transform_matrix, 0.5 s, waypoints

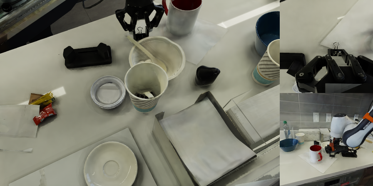R 525 138 24, 14 -12 -98, 63 78 0, 32. Camera 830 -216 543, -30 35 -89, 75 66 1
matrix: -0.767 0.627 0.138 0.525 0.616 0.779 -0.116 0.138 -0.180 -0.004 -0.984 0.024; gripper: 0.032

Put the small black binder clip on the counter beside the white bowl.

matrix: -0.768 0.626 0.137 0.525 0.615 0.780 -0.117 0.139 -0.180 -0.005 -0.984 0.024; gripper: 0.049
